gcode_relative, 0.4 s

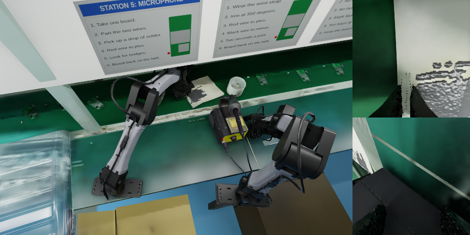R 308 -268 35, 45 61 -65, -73 -18 -66, 51. L 482 -12 -7, 13 -24 -96, 49 -83 27, 9. Camera -102 6 824, 47 3 -88, 6 -100 0

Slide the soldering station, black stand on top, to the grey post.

T1 G91 G1 X-3.8 Y14.9 Z-0.2 A-0.4 B-0.3 C0.5 S51.8
T2 G91 G1 X0.0 Y-0.4 Z0.0 A0.0 B0.0 C0.0 S0.0
